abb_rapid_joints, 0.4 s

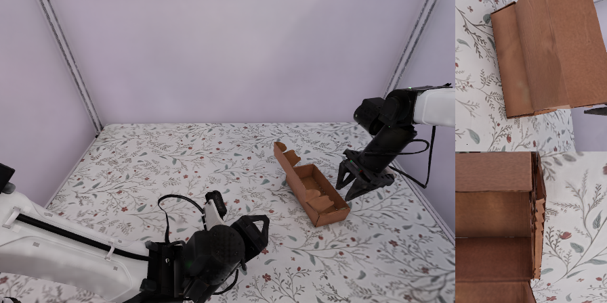R joints 13 103 81 -69 -22 87, 299 -263 124, -9 36 -93, -96 -27 -1, 34. L joints -78 106 51 32 -38 -81, 195 -45 139, 75 -59 -30, -4 -49 87, 39. Camera -91 8 578, 77 2 -64, 2 -100 -2
T_ROB_R: MoveAbsJ [12.9,102.8,80.5,-69.0,-22.0,86.7], vmax, fine, tool0;
T_ROB_R: g_MoveTo 34.1;
T_ROB_L: MoveAbsJ [-78.3,106.0,50.8,32.2,-37.8,-80.7], vmax, fine, tool0;
T_ROB_L: g_MoveTo 39.3;

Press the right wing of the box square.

T_ROB_R: MoveAbsJ [12.6,103.0,87.8,-76.7,-25.1,85.7], vmax, fine, tool0;
T_ROB_R: g_MoveTo 34.4;
T_ROB_L: g_MoveTo 38.5;
